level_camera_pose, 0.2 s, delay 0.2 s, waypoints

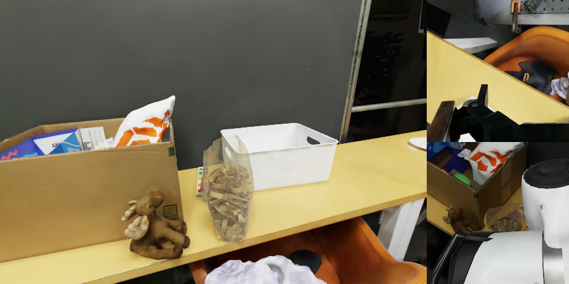R 365 -9 369, 25 97 8, -72 24 -65, 88. Camera 427, -1 34 94, 100 4 0
R591498342525597508428524435088

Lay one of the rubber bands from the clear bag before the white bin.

R572504350518598506426518435088
